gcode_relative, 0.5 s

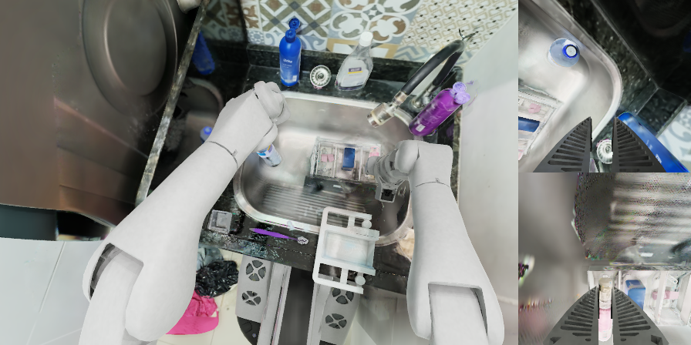R 652 -166 97, 20 -1 -98, -4 100 -2, 21. L 749 174 304, 52 -2 -85, 69 60 41, 35. Camera 354 65 1027, 23 16 -96, 22 -97 -11

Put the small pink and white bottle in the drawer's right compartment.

T1 G91 G1 X1.3 Y-0.1 Z-30.1 A-0.5 B-0.5 C0.4 S0.0
T2 G91 G1 X0.0 Y0.0 Z0.0 A0.0 B0.0 C0.0 S35.6
